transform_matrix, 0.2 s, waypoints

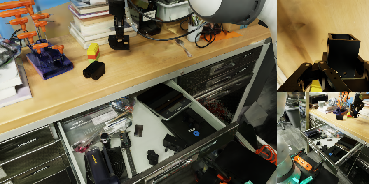R 702 -121 440, 3 1 -100, -80 61 -1, 45. Camera 72 370 842, 56 -52 -64, -69 -73 0
matrix: -0.605 -0.796 0.029 0.702 -0.796 0.605 0.015 -0.121 -0.029 -0.014 -0.999 0.440; gripper: 0.045

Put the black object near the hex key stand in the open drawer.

matrix: -0.598 -0.801 0.004 0.700 -0.801 0.598 -0.003 -0.127 0.000 -0.005 -1.000 0.445; gripper: 0.005
